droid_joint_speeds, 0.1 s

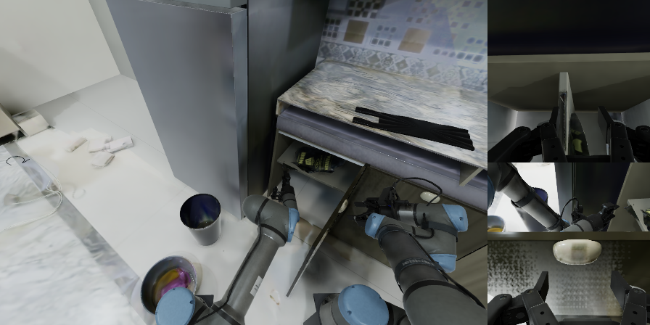R joints -117 -73 -143 -39 138 -71, 329 -369 651, 49 59 -65, 77 -64 -1, 72. L joints -122 -175 -64 55 121 -91, 730 -181 413, 100 -2 -5, 5 -3 100, 46. Camera -128 63 1410, 70 1 -72, -1 -100 -2

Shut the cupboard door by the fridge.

[0.00, 0.00, 0.00, 0.00, 0.00, 0.00, 0.18, 0.14, 0.82, -1.48, 0.05, -0.40, -0.09, 0.47]
